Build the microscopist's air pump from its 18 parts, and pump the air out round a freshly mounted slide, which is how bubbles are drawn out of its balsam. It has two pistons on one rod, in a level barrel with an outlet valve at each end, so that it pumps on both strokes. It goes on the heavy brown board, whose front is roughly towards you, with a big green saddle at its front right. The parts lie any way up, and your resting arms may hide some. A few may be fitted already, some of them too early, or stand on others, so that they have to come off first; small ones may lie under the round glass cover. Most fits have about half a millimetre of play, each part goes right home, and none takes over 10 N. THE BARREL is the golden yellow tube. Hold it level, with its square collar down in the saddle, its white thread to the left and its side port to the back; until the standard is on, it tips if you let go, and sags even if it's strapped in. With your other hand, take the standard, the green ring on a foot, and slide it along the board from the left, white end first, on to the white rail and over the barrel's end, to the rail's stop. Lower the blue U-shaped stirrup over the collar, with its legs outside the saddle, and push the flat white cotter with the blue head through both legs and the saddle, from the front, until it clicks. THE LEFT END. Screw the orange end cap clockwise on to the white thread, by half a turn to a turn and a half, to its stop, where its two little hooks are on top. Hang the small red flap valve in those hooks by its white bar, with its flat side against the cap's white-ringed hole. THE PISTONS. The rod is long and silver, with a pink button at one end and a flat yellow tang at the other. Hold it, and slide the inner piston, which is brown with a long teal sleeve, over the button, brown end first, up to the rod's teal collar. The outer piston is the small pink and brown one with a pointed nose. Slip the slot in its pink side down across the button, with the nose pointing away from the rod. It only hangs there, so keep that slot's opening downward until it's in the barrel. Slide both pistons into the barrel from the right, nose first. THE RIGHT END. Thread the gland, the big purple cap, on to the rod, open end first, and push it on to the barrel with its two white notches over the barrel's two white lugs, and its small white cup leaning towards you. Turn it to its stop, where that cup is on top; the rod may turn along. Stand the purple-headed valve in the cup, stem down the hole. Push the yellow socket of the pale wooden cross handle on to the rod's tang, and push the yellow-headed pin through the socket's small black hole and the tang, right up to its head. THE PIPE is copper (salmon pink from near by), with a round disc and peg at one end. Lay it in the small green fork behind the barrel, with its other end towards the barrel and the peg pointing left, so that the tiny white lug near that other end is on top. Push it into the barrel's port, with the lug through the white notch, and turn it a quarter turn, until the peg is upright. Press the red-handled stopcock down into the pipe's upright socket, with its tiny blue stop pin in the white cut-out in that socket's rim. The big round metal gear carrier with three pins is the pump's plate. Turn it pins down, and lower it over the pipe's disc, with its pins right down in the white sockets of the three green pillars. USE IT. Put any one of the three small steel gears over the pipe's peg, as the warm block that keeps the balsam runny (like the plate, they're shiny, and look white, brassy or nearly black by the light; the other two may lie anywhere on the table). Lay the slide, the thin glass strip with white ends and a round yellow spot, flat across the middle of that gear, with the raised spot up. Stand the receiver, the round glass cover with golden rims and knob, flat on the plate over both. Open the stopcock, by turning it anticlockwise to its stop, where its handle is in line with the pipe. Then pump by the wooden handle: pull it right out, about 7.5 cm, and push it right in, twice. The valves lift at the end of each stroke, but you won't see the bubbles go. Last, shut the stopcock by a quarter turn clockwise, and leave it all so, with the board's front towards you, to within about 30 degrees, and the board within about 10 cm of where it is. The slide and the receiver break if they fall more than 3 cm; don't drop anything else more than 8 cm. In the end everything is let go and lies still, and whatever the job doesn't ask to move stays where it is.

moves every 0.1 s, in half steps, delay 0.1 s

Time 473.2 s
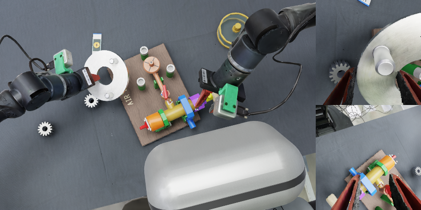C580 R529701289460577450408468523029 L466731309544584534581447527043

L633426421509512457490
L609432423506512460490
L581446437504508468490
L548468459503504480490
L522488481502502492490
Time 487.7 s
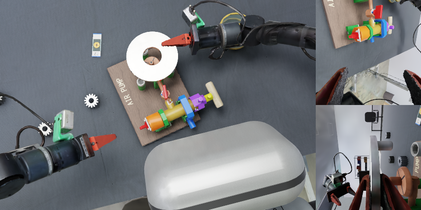C580 R505722334402502483502600500008 L475702270568565534563424517062

R497498495
hold
hold
hold
hold
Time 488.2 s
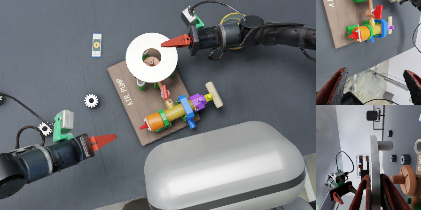C580 R505722333402501482501600499008 L475702270568565534563424517062

hold
R499520498
R498556493502496499493
R496570491
R494546490
R496512491
R497498497
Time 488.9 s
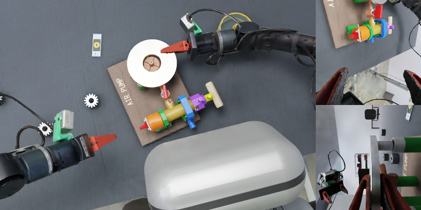C580 R505732332402502480502600500008 L475702270568565534563424517062

R500498500
hold
hold
R499498502
R499498504
R498498506
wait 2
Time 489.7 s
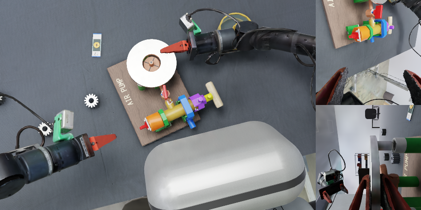C580 R505732332402501480501600501008 L475702270568565534563424517062

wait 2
R500502500
R500504500
R501506498
R501506498
R501508496
R501510498
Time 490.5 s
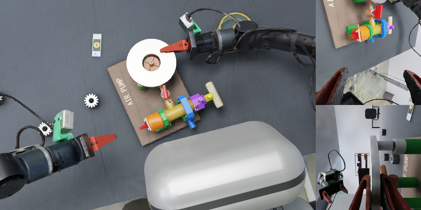C580 R505732333402501480501600501008 L475702270568565534563424517062

R501510496
R501508496
R501508496
R501508498
R501510498
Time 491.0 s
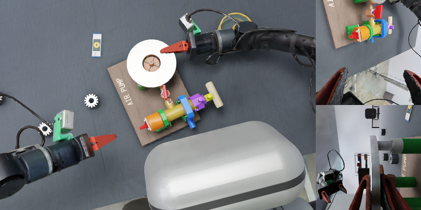C580 R505733332402501480501600501008 L475702270568565534563424517062

R501508498
R502510499
R502512499
R502514499498502499493
R503512497
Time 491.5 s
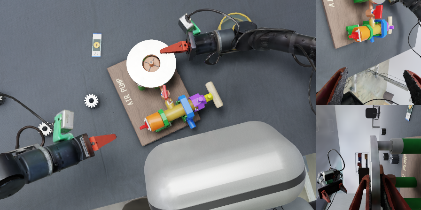C580 R504733332402500479500600500008 L475702270568565534563424517062

R502516499
R502516499
R502518499
R503518497
R501520496
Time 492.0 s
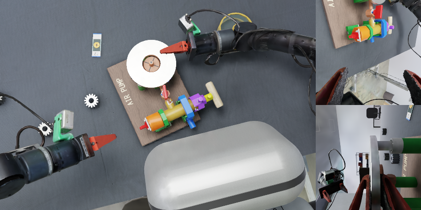C580 R505733332402500479500600500008 L475702270568565534563424517062

R503520497
R503522497501502496493
R502522499
R502522499
R502524499
R502526499502502494493
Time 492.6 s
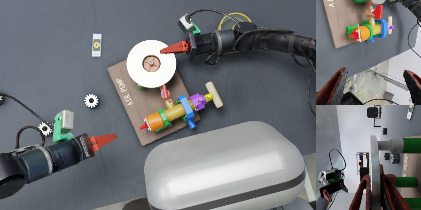C580 R505733332402499479499600500008 L475702270568565534563424517062

R502524499502502494493
R502524501501504496493
R502526501502504494493
R502528501502504494493
R504528501502504494493
R504530501502504494493
R504532501502504492493
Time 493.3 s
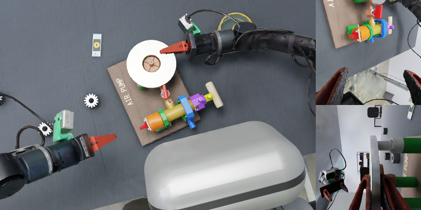C580 R505733332402499479499600500008 L475702270568565534563424517062

R503532503502506492493
R500500500500500500493
hold
R502510501
R502512501
R504514499502502494493
R506520500502504492493
R510522503502504492493
R512524503502506492493
R513526506503506490493
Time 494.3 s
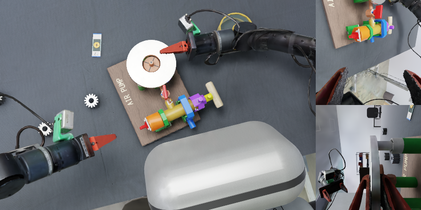C580 R504733332402500480500600501008 L475702270568565534563424517062

R512526503500504492493
R510526501502504494493
R510524501503504495493
R506522500502504494493
R504522499
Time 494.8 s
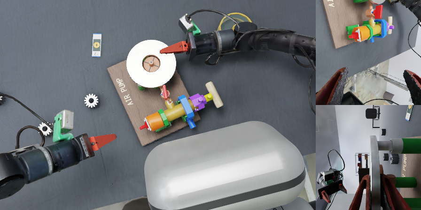C580 R504733332402501480501600501008 L475702270568565534563424517062

R506522500
R505522503502504494493
R505522505502504494493
R505522505502504494493
R503522503
R503520503499502496493
R503520503
R502518507
R504516507
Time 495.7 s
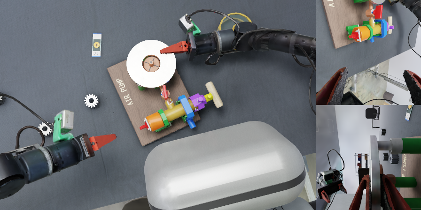C580 R505733332402501480501600501008 L475702270568565534563424517062

R506516508
R506518508501504496493
R507518506503504497493
R507518504501504496493
R505518503501504496493
R506518502502504494493
R506518502502504494493
R508518502
R506518502
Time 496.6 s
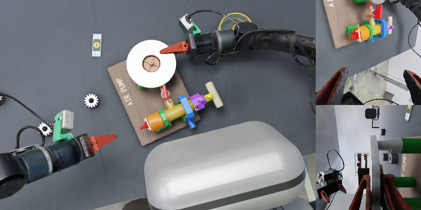C580 R505733332402501480501600501008 L475702270568565534563424517062

R505518503
R505518503
R507518504
R505518503
R506518502
R504508501
R502500501
R502490501
R502484499
R501484498
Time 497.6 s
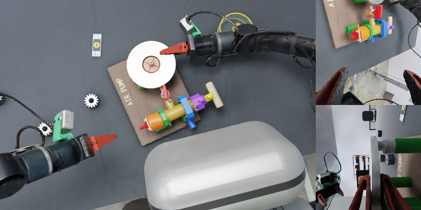C580 R504735332402504483504600500008 L475702270568565534563424517062

R502486499
R502486499
R502486499
R502486499
R502488499
R502488501
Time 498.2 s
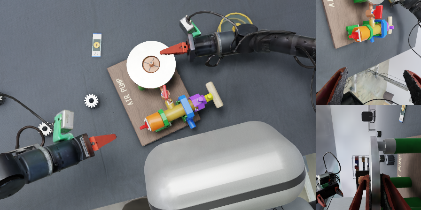C580 R504735332402505483505600501008 L475702270568565534563424517062

R502490501
R502494499
R502494499
R502494501
R502494501
R500496500 L498504506
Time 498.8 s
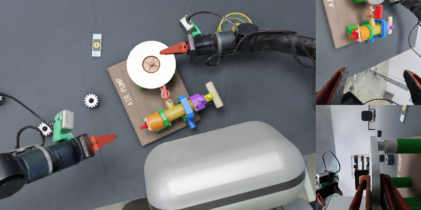C580 R504734332402505482505600503008 L475702270568565534563424517062

R500496500 L496512522499502504500
L495522548498506508500
L497528574499512512500
L507532593498516514500
L519532608498518516500
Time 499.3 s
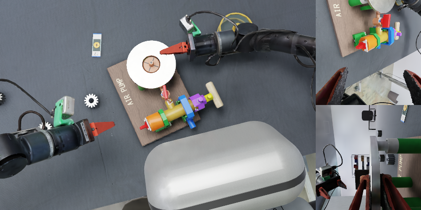C580 R505734332402505482504600503008 L472709282565571529569430517062

L533530616500522516500
L549526619500524516500
L565520614498524516500
L575514607498524516500
L583508594498522516500
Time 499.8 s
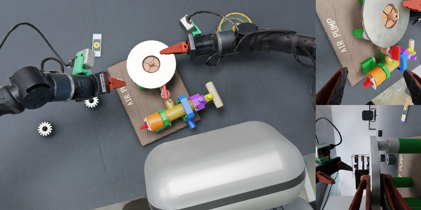C580 R505734332402505482504600503008 L479717309556581517581442508062

L582502580498522514500
L579498562499520510500
L564496546500514508500
L543496526500510506500
L524494512501506502500
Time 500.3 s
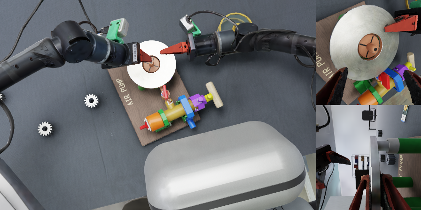C580 R505734332402505482504600502008 L493719322550586509586449498062

L509494504
L499496504
L499496504
L497496503
L497496503
L498496501
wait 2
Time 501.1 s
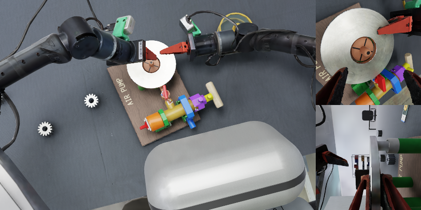C580 R505734332402505482504600502008 L494718323550586509586450497062

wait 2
R500502500
R500504500
R501506498
R501508498499500502493
R500510500
R501512498
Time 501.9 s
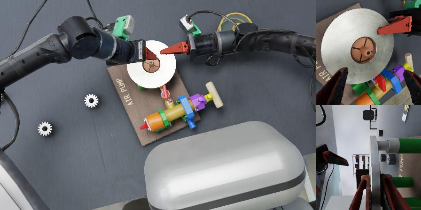C580 R505734332402503481503600501008 L494718323550586509586450497062

R501512498
R501512498
R501514498499502502493
R502514499499502504493
R501516498
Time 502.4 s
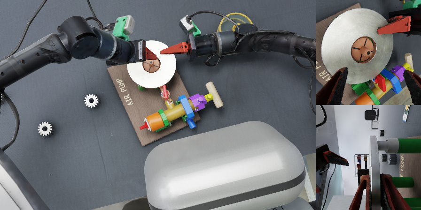C580 R505734332402500482500600501008 L494718323550586509586450497062

R501516498
R501516498
R501516498503500497493
R501518496
R499518496
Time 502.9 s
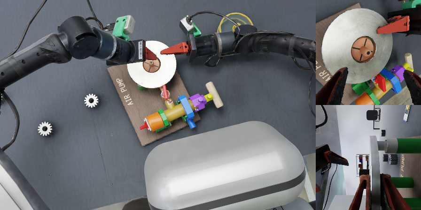C580 R505735332402500481500600500008 L494718323550586509586450497062

R499518496
R501518496
R501518496
R501518496503502497493
R501520496503502495493
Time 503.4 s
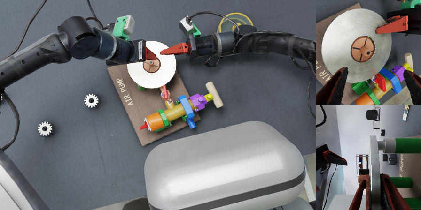C580 R505736332402500481500600500008 L494718323550586509586450497062

R502522499503502495493
R502524501503504495493
R501524502503504495493
R501524502503504495493
R502526501504504493493
R502526501504502493493
R503526503503504495493
R501526502504504493493
R501528502504504493493
R501528502506504493493
R501530502504504493493
R503530503504504493493
R503532503504504493493
R503534503504504493493
R503536503504506491493
R503536503504506491493
R505536503504506491493
R503536503504504491493
R503536503504504491493
R504536501506504491493
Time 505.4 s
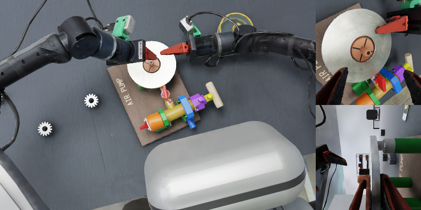C580 R505736332402500481500600500008 L494718323550586509586450497062

R503534503506506491493
R500500500500500500493
hold
R499504502
R500506500
R500508500501502498540
R500508500501500498540
R500508500501502498540
R498506501501502498531
R498504499501500498518
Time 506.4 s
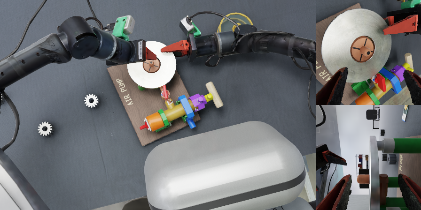C580 R505736333402500481500600500061 L494718323550586509586450497062

R500502500500500500507
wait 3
R511500499
R522500502
R530500506
R530500506
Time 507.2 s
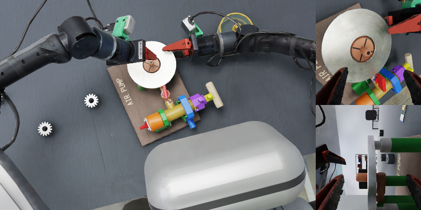C580 R508736333402501482501600500067 L494718323550586509586450497062

R526500503
R524498502
R522498504
R514498504
R519474505
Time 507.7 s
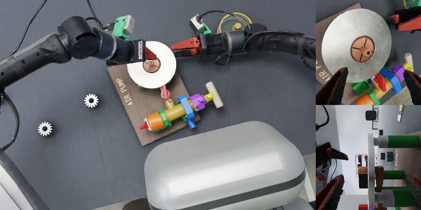C580 R512736334402501482501600500067 L494718323550586509586450497062

R527446507
R524458512
R515480514
R505496505
hold
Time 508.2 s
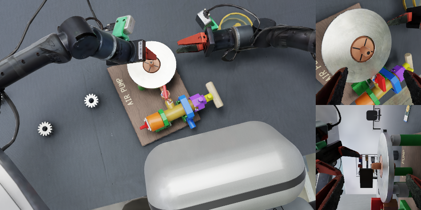C580 R516730335402500482500600500067 L494718323550586509586450497062

hold
L490510497501502502500
L462532486508510510500
L428564468515520521500
L396590446519526530500
L378604428517528536500
